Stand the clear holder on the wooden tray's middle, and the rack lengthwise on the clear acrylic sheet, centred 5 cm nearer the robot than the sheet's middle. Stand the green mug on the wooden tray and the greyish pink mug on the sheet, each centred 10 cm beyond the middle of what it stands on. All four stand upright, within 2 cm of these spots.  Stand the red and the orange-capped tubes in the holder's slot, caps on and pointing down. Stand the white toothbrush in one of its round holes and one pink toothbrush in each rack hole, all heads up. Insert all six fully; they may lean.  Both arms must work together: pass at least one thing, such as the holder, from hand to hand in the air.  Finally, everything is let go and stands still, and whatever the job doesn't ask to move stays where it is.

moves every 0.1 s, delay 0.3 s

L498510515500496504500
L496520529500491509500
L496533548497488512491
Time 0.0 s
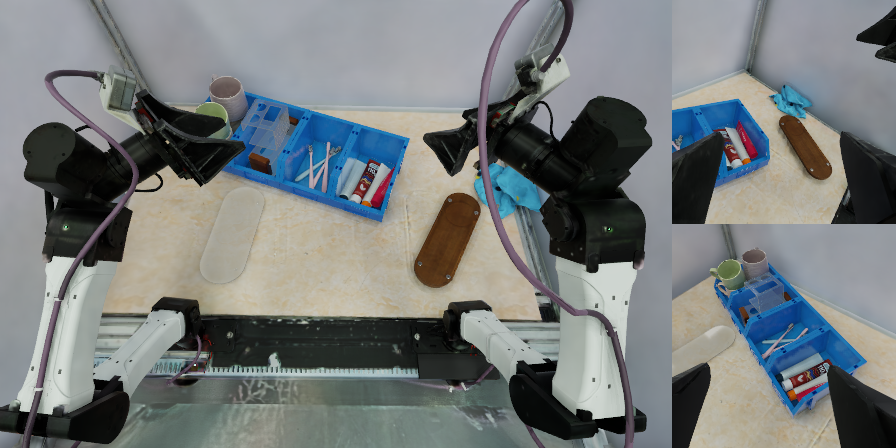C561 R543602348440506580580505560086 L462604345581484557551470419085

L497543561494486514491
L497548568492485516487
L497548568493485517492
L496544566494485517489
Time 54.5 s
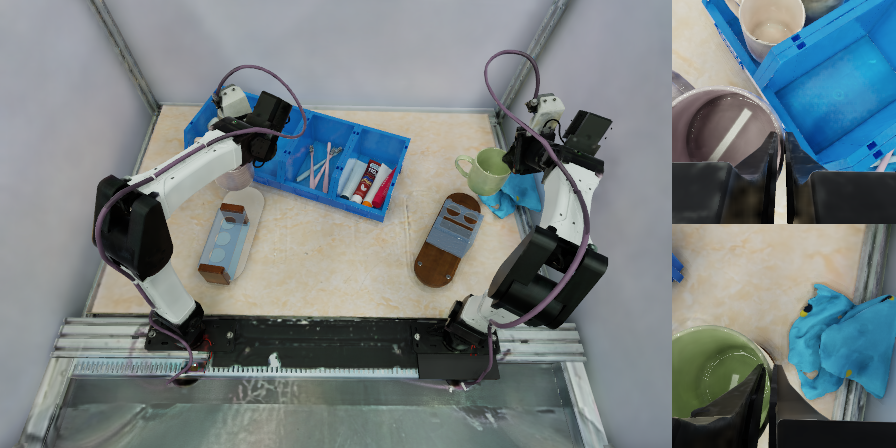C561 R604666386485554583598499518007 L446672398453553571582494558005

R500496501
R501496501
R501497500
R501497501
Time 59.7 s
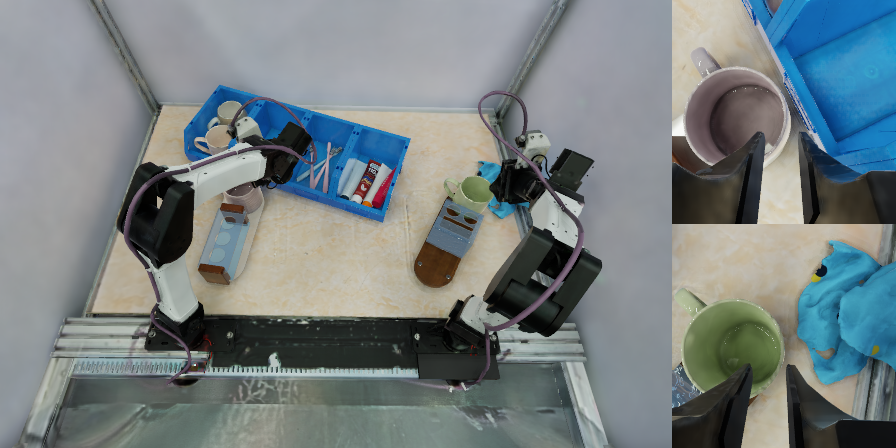C561 R604682378486555582599502516026 L450688391447556563575497566024

R427488520500511503500 L516454471492544478507
R432492520500514504500 L519458472493546478509
R435493522500515504500 L522460470493548479500
R436492524501516504500 L523458467493548478506
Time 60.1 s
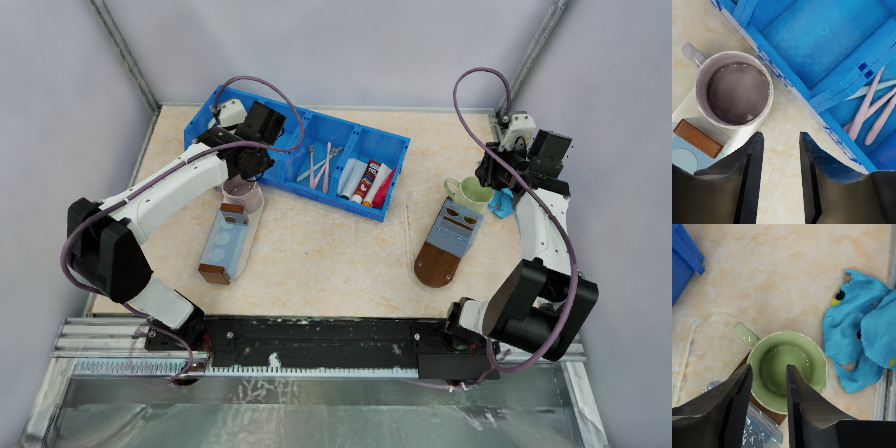C561 R591673381489554583599501512026 L453673385474566570588487545026

R435490528502516504500 L523451465495549477500
R434483532504515504500 L522443465497548475505
R433478534506515505500 L520440461498548475500
R432479533505515505500 L518441464499545475505
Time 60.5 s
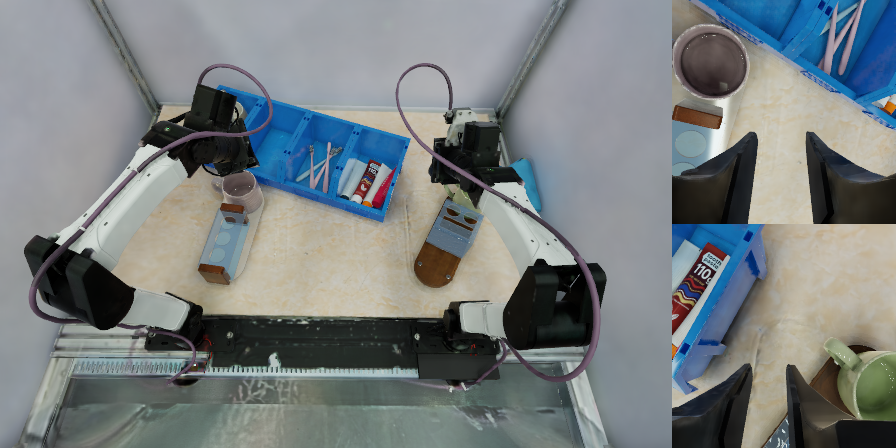C561 R561677385489561578599504511026 L454663377517576563595470512036

R431483531504514505500 L517445468499542476500
R430488528502513504500 L514455482499534479505
R431492526501513504500 L512461492501527482500
R431497524500513504500 L511469494503519486500
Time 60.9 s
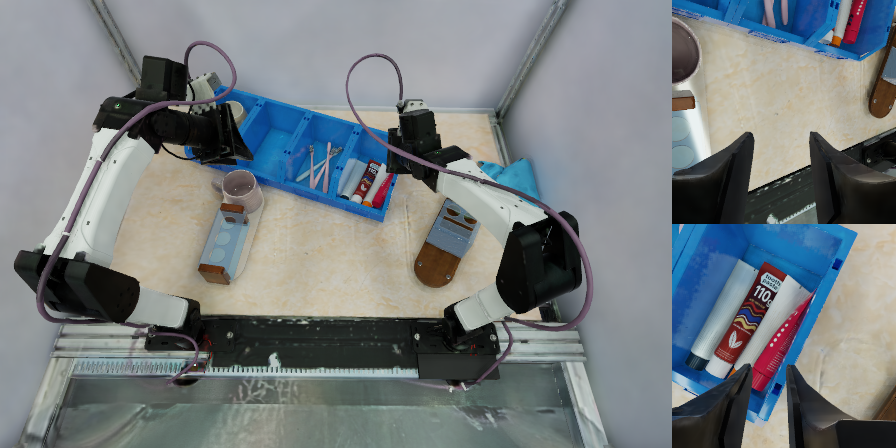C561 R537678393491563577600506506026 L454649370551572547585451483042

R432501522500512503500 L510476492505514489500
R433507520500511502494 L509480490505510492500
R434511519500509501494 L508480492506507493500
R445510517501508501493 L507481495506506494500
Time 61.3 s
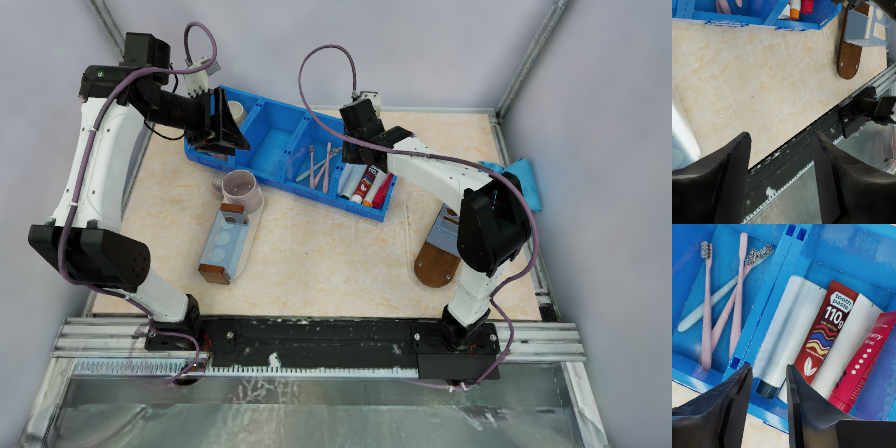C561 R512681401494565575600509501026 L455643370567566532574440470045

R455508516502506501500 L506481497507505494500
R477499510503506501500 L505482498506504495500
R492489508504506501500 L504487498505503496500
R501483505504505501500 L503492498503502497500
